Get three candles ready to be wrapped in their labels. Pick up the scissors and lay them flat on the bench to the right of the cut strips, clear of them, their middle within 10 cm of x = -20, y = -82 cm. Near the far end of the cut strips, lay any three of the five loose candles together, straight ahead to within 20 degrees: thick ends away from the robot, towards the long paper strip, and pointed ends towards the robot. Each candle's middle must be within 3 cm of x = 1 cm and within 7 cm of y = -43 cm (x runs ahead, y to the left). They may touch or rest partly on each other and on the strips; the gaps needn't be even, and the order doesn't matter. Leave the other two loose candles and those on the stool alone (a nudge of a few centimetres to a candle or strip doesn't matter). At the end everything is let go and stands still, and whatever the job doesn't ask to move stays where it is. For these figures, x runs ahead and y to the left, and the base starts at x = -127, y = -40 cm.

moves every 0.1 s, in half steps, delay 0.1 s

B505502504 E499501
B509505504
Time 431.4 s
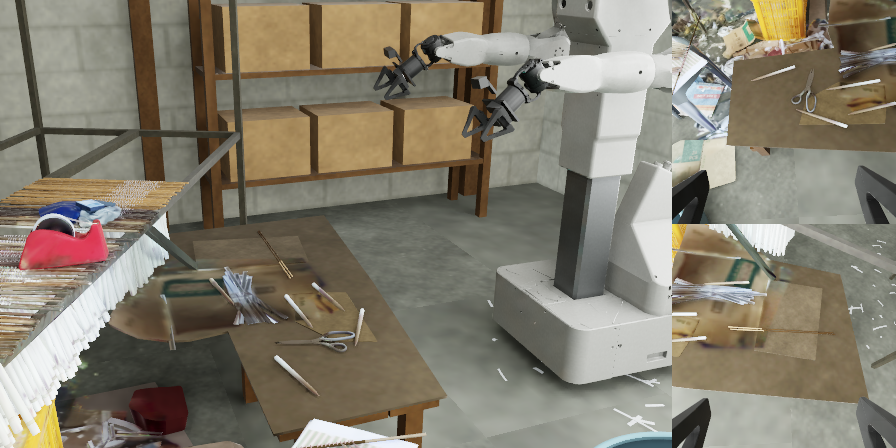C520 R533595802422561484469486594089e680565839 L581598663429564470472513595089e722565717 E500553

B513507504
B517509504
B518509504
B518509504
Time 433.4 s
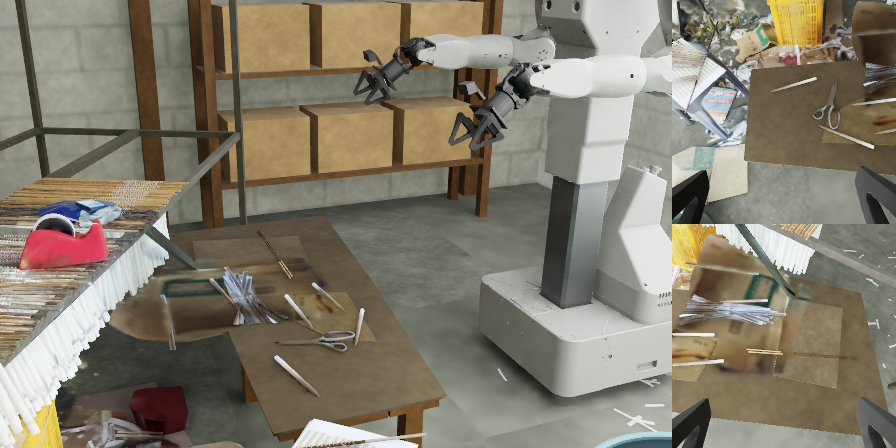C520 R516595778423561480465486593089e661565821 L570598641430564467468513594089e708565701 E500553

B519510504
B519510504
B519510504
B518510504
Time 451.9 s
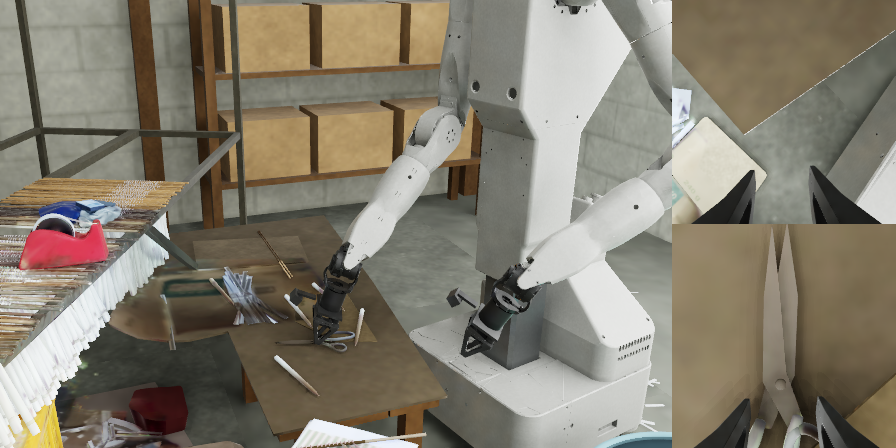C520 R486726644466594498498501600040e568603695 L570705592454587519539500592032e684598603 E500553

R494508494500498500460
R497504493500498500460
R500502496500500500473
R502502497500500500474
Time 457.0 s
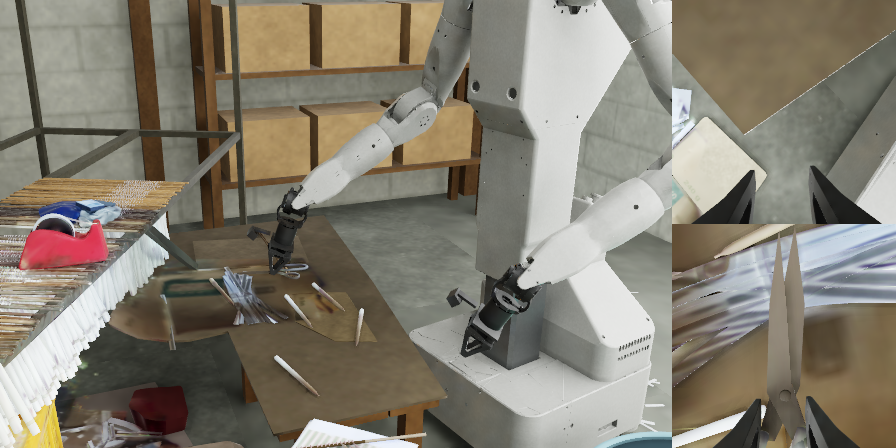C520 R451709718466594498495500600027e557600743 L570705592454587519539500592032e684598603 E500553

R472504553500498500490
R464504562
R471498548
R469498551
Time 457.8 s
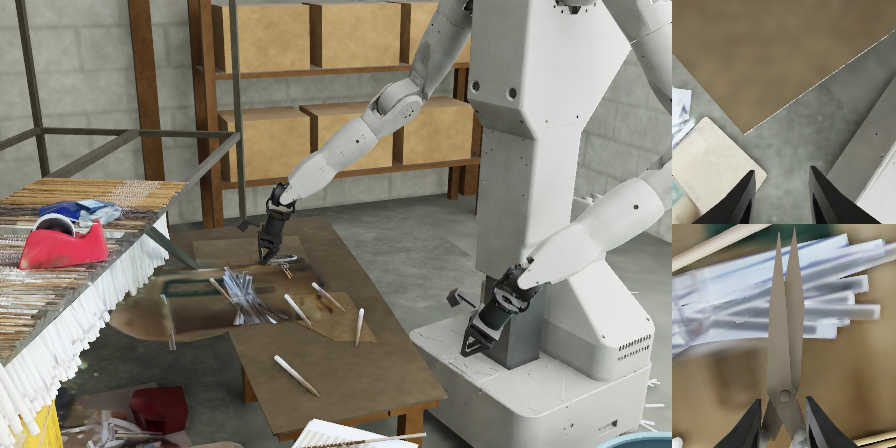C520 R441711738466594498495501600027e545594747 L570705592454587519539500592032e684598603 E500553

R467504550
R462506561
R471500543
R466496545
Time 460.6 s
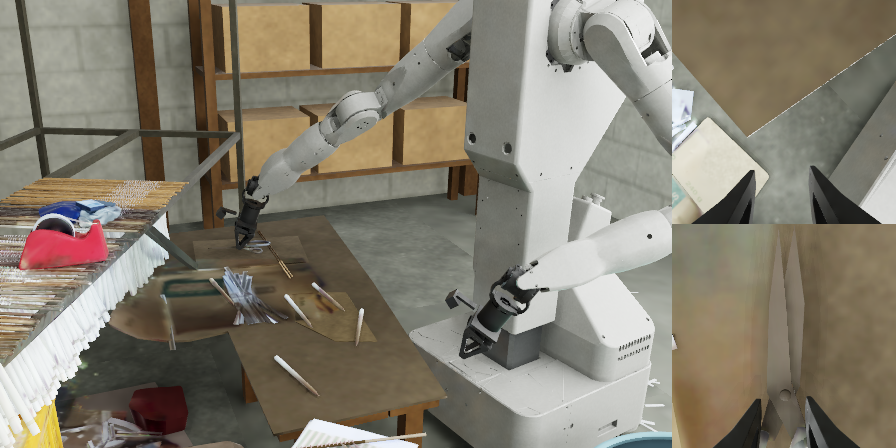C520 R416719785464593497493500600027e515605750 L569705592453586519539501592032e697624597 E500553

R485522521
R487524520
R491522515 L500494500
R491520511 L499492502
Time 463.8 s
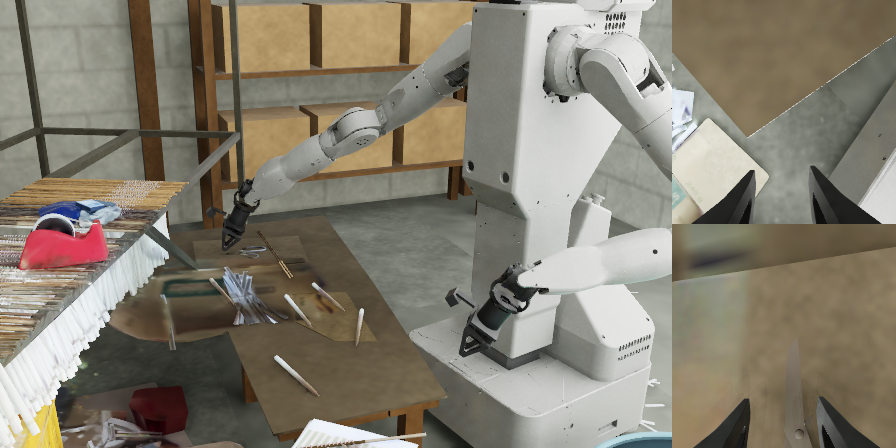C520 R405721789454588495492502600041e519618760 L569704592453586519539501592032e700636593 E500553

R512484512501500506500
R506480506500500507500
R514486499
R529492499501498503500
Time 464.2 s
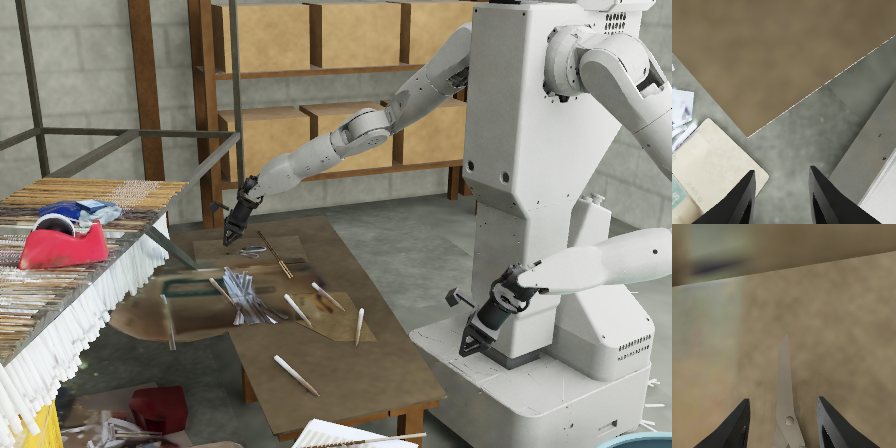C520 R406716791450587495493502600041e527620770 L569704592453586519539501592032e700636593 E500553

R529496499
R548488499501498503500
R542490497
R557478495500498507500e586506567
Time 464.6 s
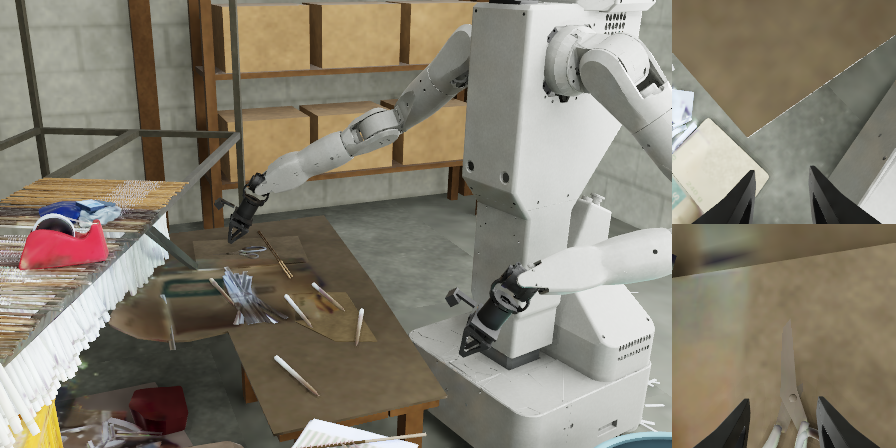C520 R411713790448585494493502600041e537621778 L569704592453586519539501592032e700636593 E500553

R573474496502500508500e602504575
R577474493500500507500e604502571
R591468490499498509500e617498574
R601460489501498510500e628496574
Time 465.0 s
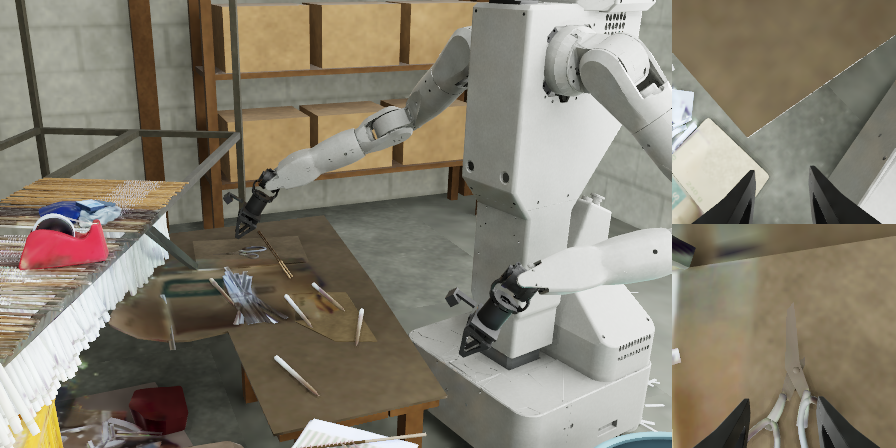C520 R418709790444583495493501600041e548622787 L569704592453586519539501592032e700636593 E500553

R599462488501498510500e623496567
R600462486500500507500e620494560
R600468486e613492553
R592472488e599492545
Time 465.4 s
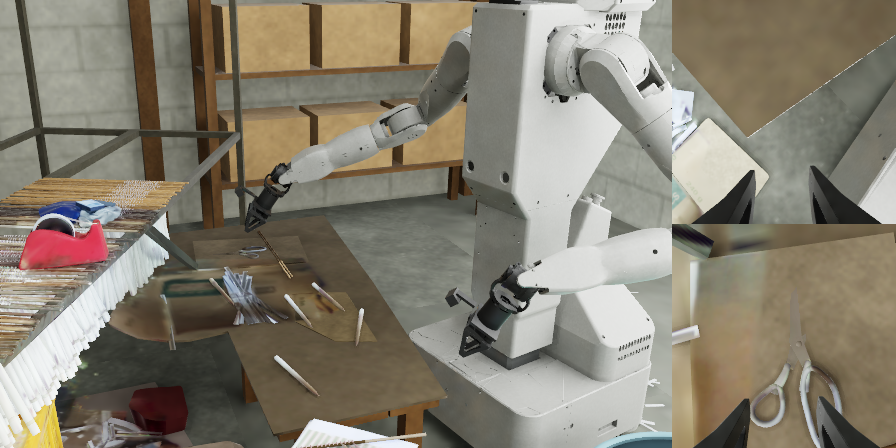C520 R427703788441581495492501600041e560621794 L569704592453586519539501592032e700636593 E500553

R578478492e581492536
R562486494e561492526
R545498495
R528504496
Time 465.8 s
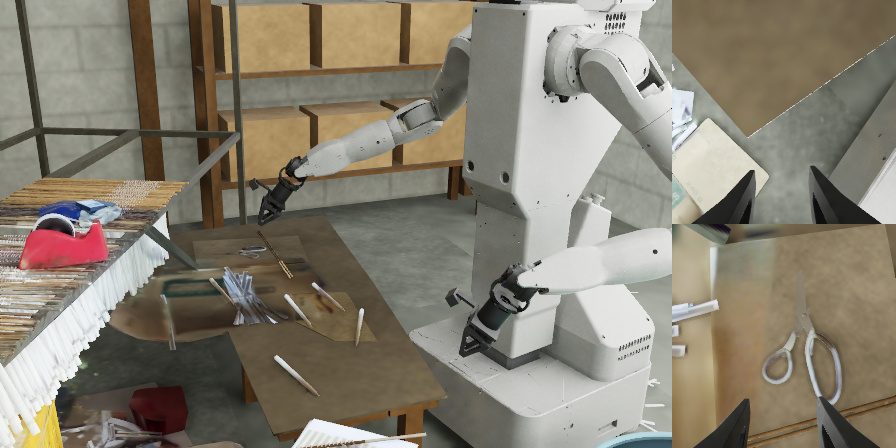C520 R437698787440580495492500600041e571619799 L569704592453586519539501592032e700636593 E500553

R519502495
R515496495
R514496497
R517502499
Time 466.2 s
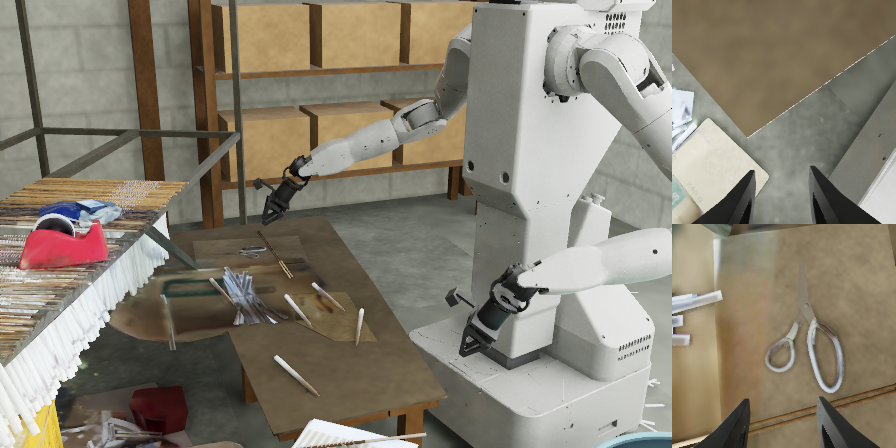C520 R439697787440580495492500600041e574619800 L569704592453586519539501592032e700636593 E500553

R516506501
R510508499
R504506500
R502504501
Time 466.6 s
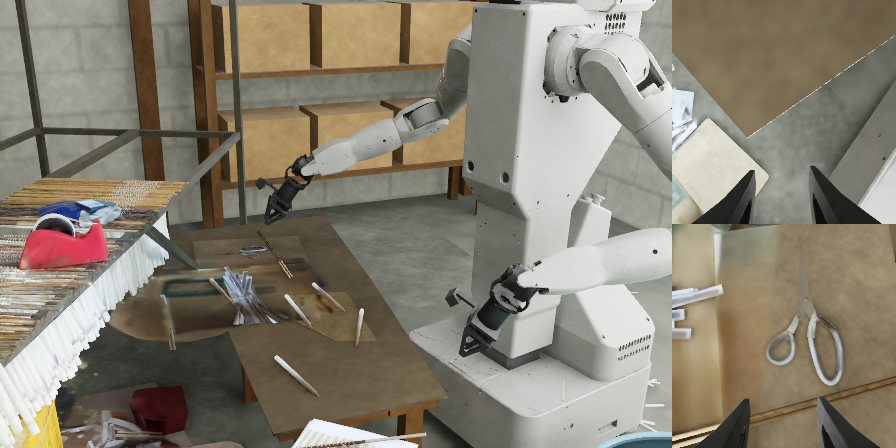C520 R441697787441580495493501600041e576618801 L569704592453586519539501592032e700636593 E500553

R502504501
R502504501
R502504501
R503504499
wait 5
B502497495
B503493489
B504490484
B504487482
R499504502 B504486480
B504485480
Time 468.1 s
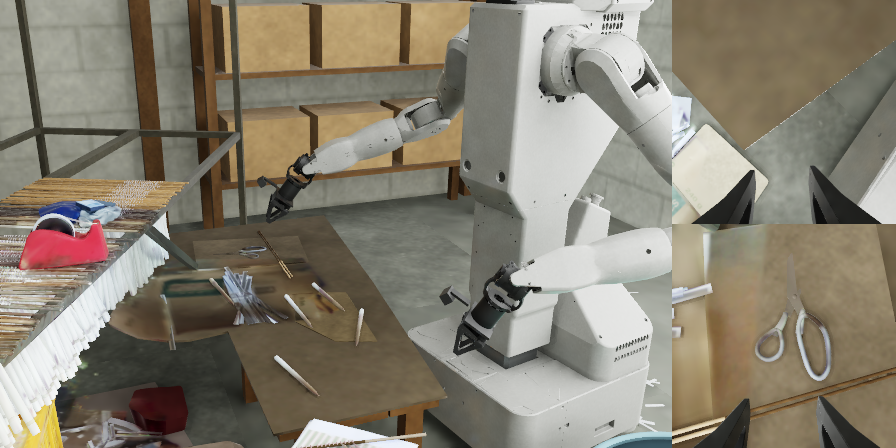C520 R442697792441580496495501600041e577619803 L565704595454586520541501591032e697636593 E500553

B505485480
B505485481
B505486481
B505486481
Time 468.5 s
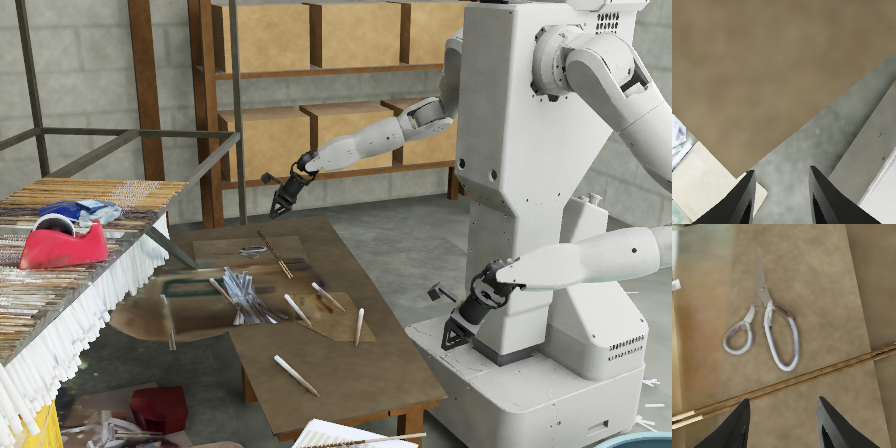C520 R445697803440580499499501600041e580619808 L559704600455586522545501589032e690636592 E500553

B505486481
B505486481
B505485481
B505486481
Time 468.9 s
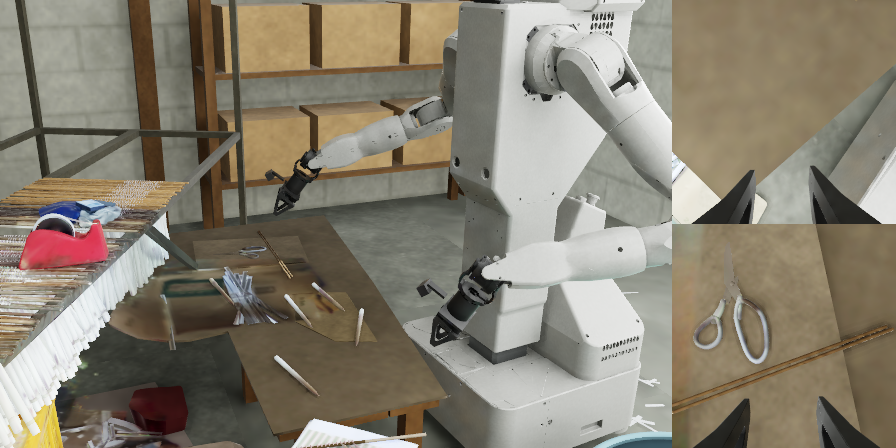C520 R447697812440580501503501600041e583619812 L553704605456586524548501587032e684636592 E500553

B504486481
B504486481
B504486481
B505485480
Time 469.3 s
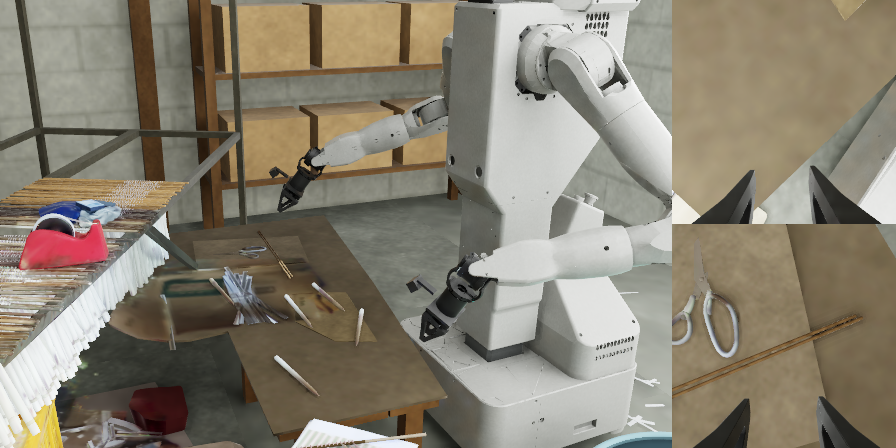C520 R450697821441580504507501600041e585619816 L548704610457586525552501586032e678636592 E500553

B505485480
B505485481
B505486481
B505486481
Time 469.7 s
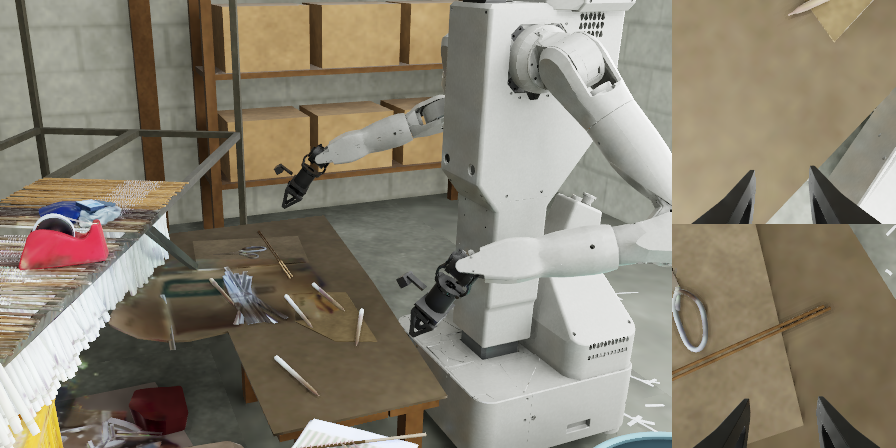C520 R453697829441580506511501599041e588619819 L543704615458586527555501584032e673636592 E500553

B505486481
B505486481
B505486481
B505486481
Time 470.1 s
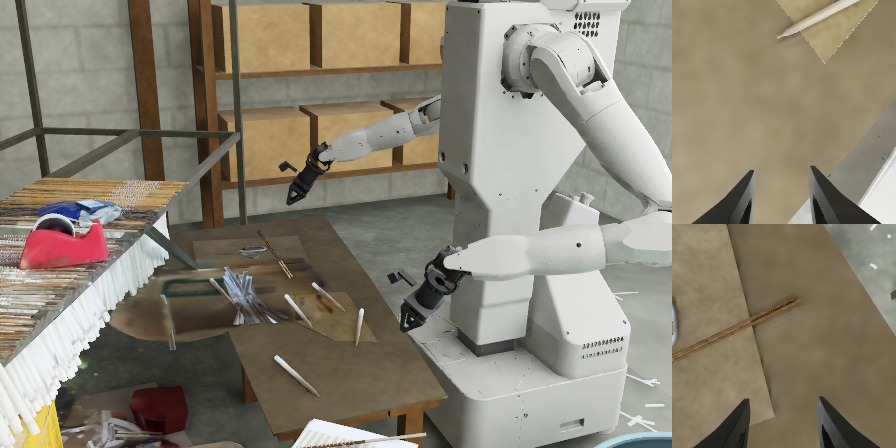C520 R457697839441580508515501599041e591619823 L538704621459586529558501581032e666636593 E500553

B505486481
B505486481
B505486480
B505486480
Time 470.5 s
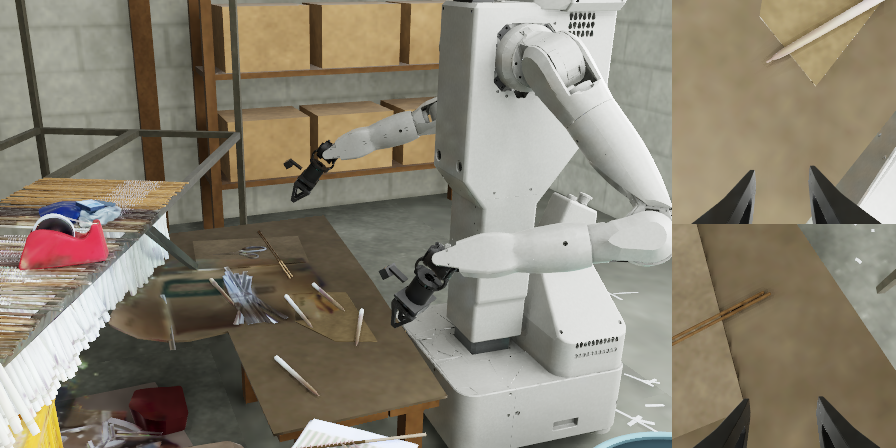C520 R461697848441580511519501598041e595619827 L533704627460586530562501579032e660636594 E500553

B505486480
B505486481
B505486481
B505486481
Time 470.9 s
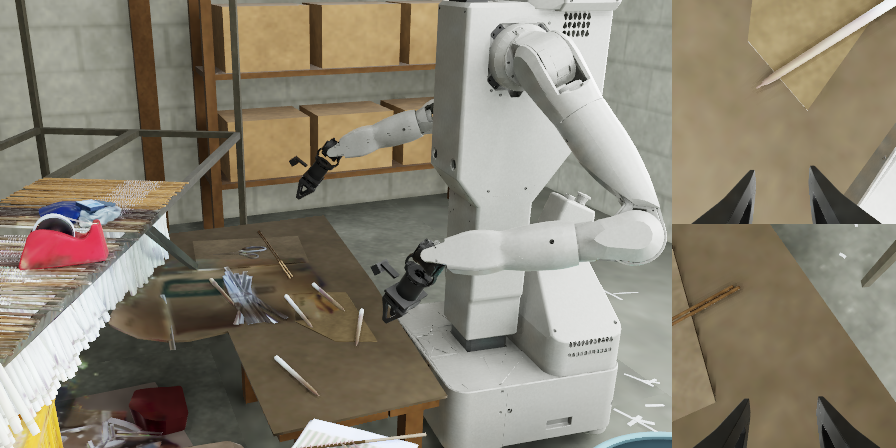C520 R466697857442580513523501597041e598619830 L528704633461586532565501576032e654636595 E500553

B505486481
B505486481
B505486481
B505486481
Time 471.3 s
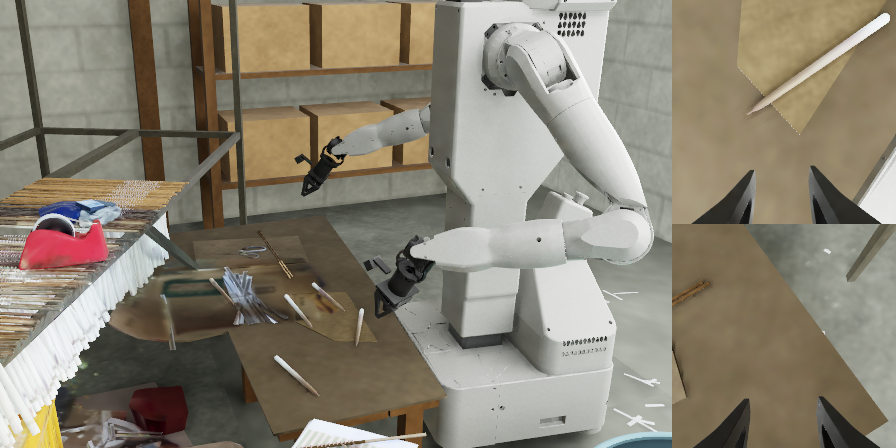C520 R470697865442580515526501596041e601619833 L524704639462586533568501574032e649636596 E500553

B505486481
B505486481
B505486481
B505486480
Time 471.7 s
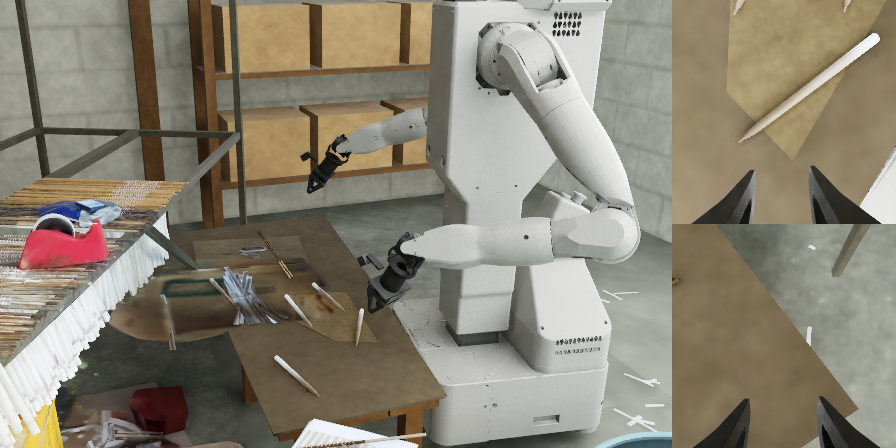C520 R475697872443580517530501595041e605619836 L521704645464586535570501571032e644636597 E500553

B505486480
B505486481
B505486481
B505486481
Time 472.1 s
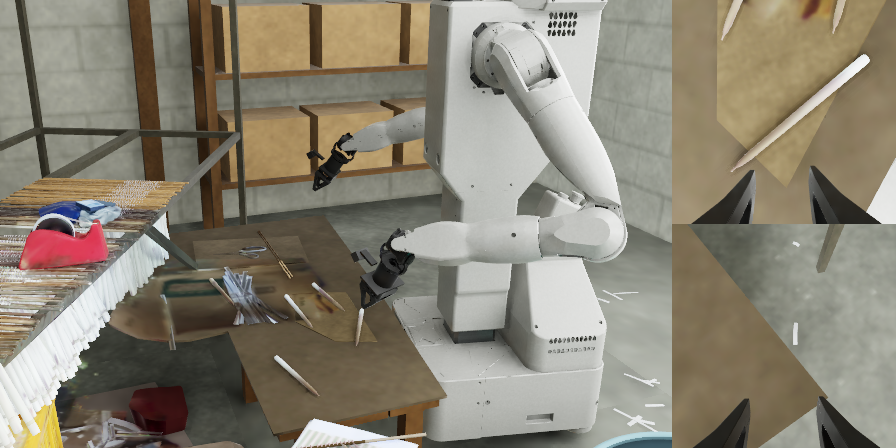C520 R480697881444580519534501594041e608619839 L517704651465586536573501568032e638636599 E500553

B505486481
B505486481
B505486481
B505486481
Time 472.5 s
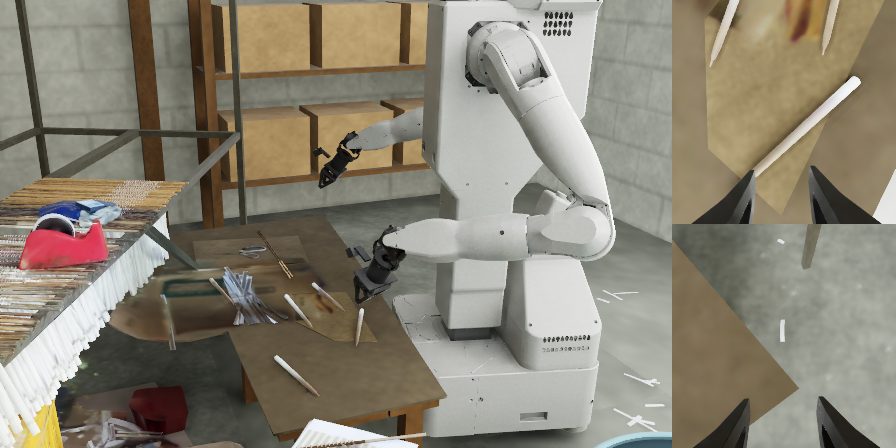C520 R486697890445580522538501593041e613619842 L513704659467586538576501565032e632636601 E500553

B505486481
B505486481
B505486481
B505486480
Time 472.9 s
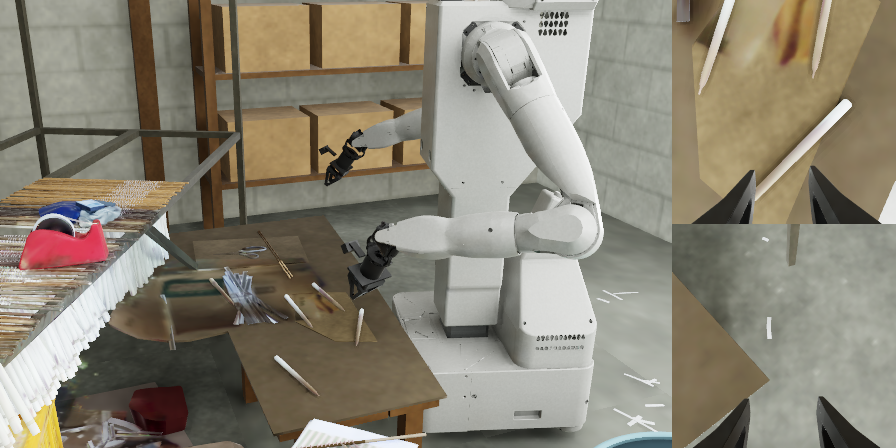C520 R492697897446580524541501591041e617619845 L510704666468586539578501562032e626636603 E500553

B505486480
B505486481
B505486481
B505487481
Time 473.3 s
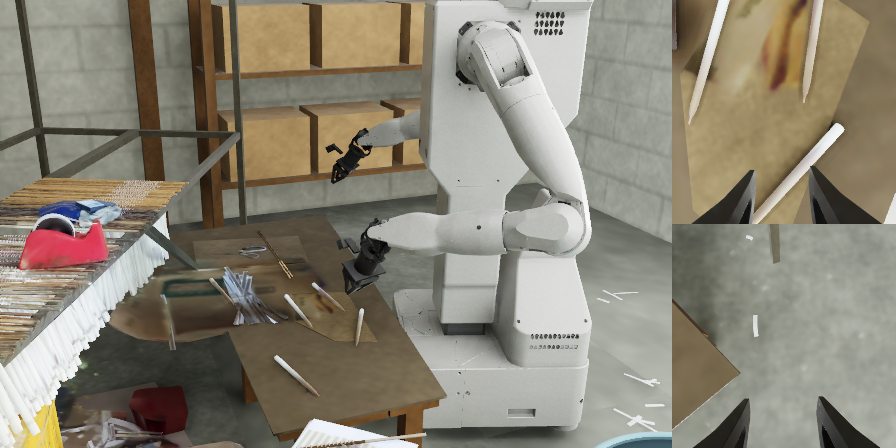C520 R498697905447580526545501589041e621619848 L507704673470586540581501559032e620636606 E500553

B505487481
B505487481
B504486480
B504486481
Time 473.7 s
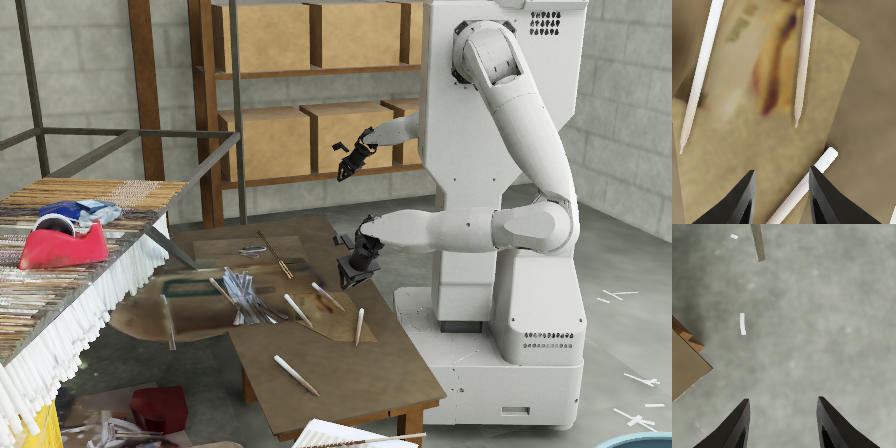C520 R505697912448580528548501588041e625619850 L504704679471586541583501556032e615636608 E500553

B504486481
B504486481
B504486481
B503485480
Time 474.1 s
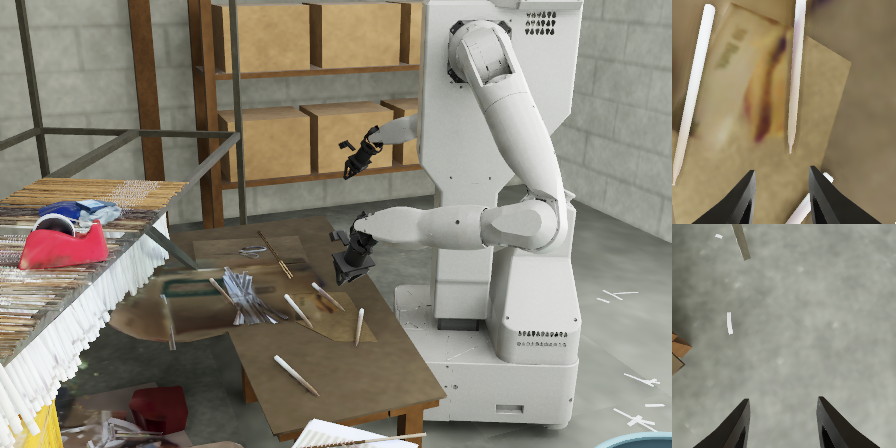C520 R511697918449580530552501586041e629619852 L502704686473586542585501552032e609636611 E500553

B503485481
B503485481
B503485481
B502489486
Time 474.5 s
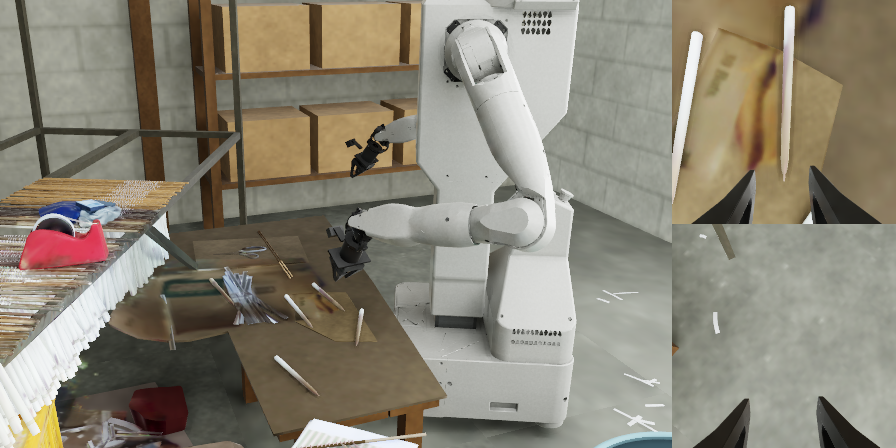C520 R517697924450580532555501584041e632619854 L500704693474586543587501549032e605636613 E500553

B501493492
hold
hold
hold
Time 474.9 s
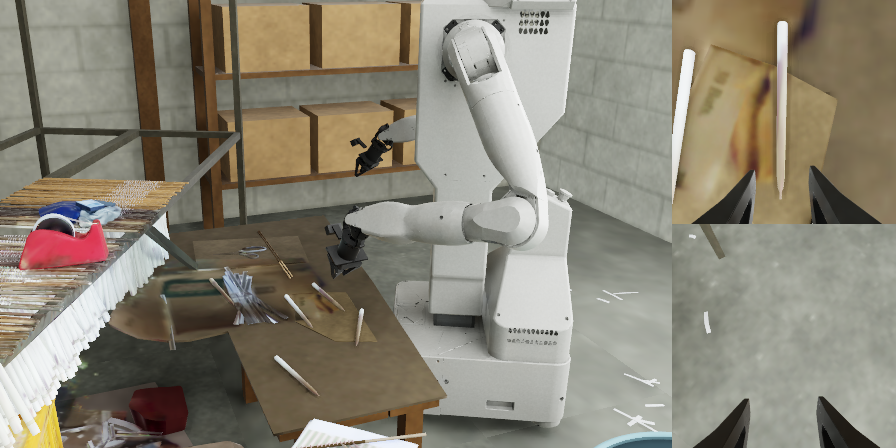C520 R521697928451580533557501582041e635619855 L499704697475586544588501548032e602636615 E500553

hold
L492526513
L485544526
L481550529
L481532525500502500500
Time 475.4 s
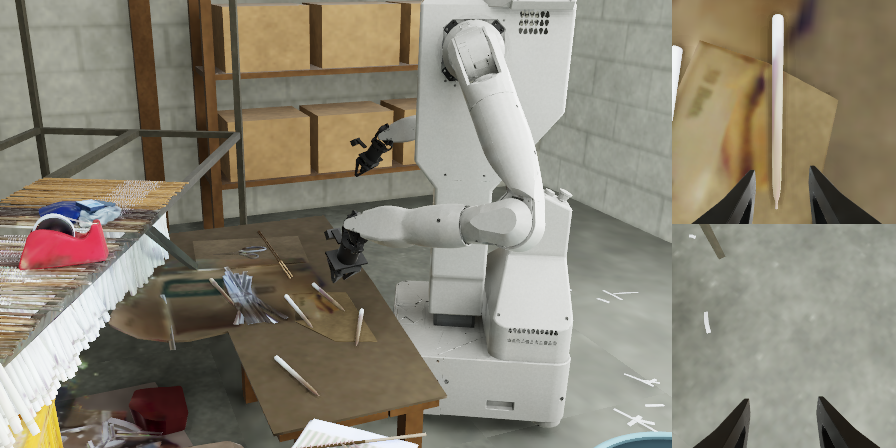C520 R521697928451580533557501582041e635619855 L498711700477587544588499547032e600638617 E500553

L482526516
L483524512
L487524510
L492520513
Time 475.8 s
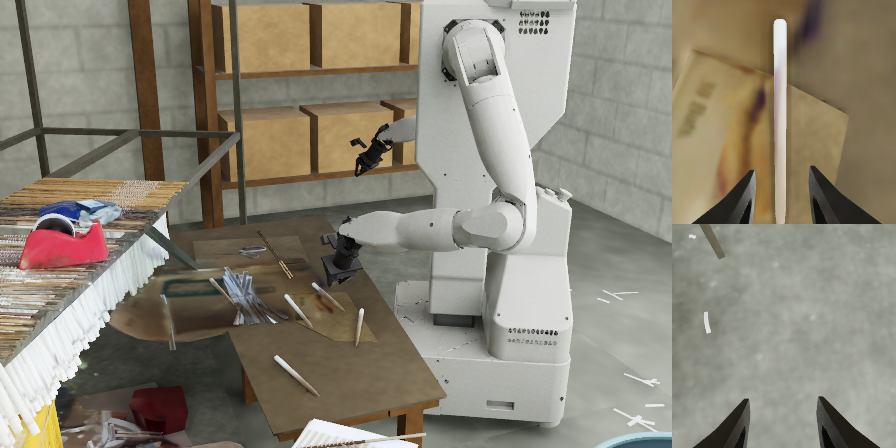C520 R521697928451580533557501582041e635619855 L496714702477587544589500546032e597641621 E500553

L493516511
L491516507
L489516507
L491518509e501514520
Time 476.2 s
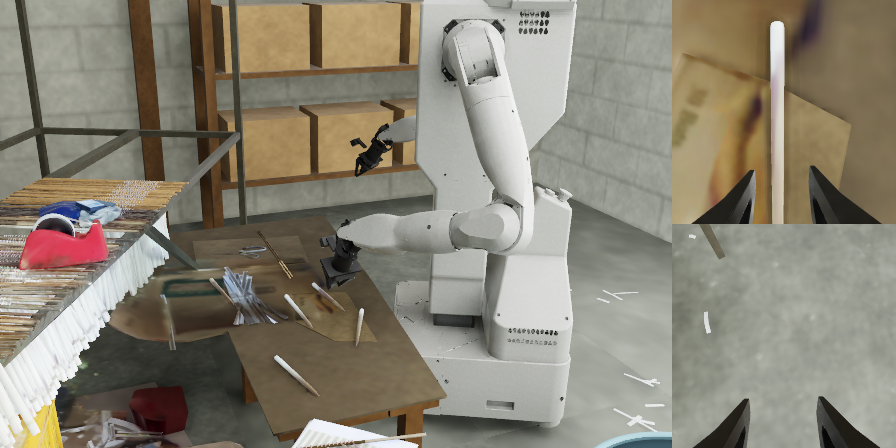C520 R521697928451580533557501582041e635619855 L495717704478587544589499546032e596643623 E500553

L493512507e502512518
L497506506
hold
L498504498
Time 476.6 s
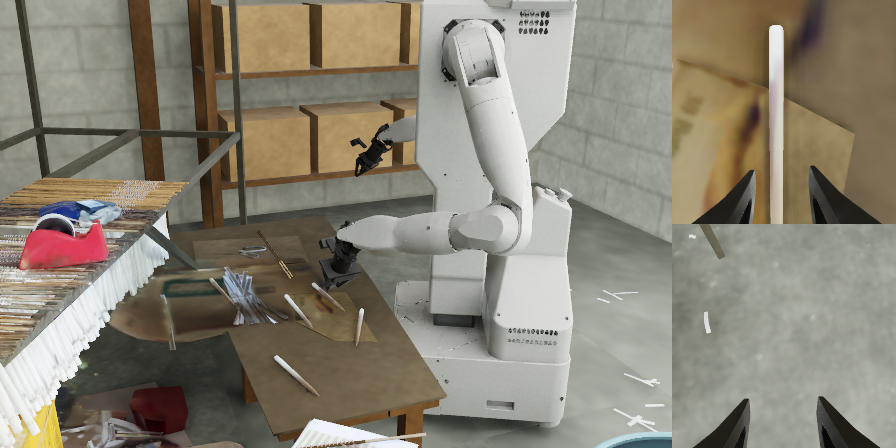C520 R521697928451580533557501582041e635619855 L494718705477587544589500546032e596644625 E500553

L498504498
L498504498
L498504498
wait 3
L491514509
L484524518
L483526522
L491516521
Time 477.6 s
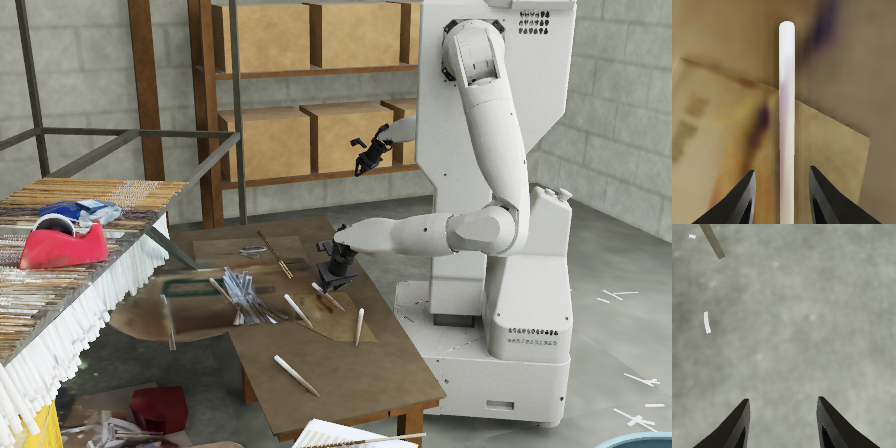C520 R521697928451580533557501582041e635619855 L492721707477587543588500547032e594645628 E500553

L496516515
L495518509
L497520508
L497516510
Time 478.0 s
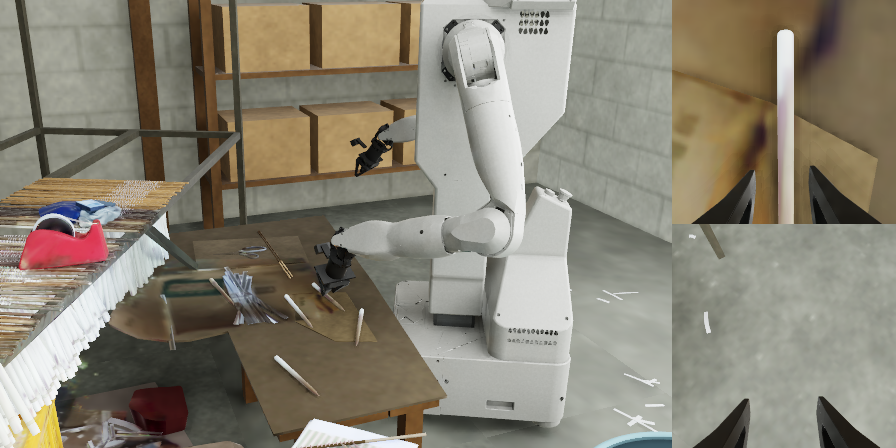C520 R521697928451580533557501582041e635619855 L491724709477587544589500546032e593647630 E500553

L497514508
L497514506
L497516506e504508516
L499512506e506508513
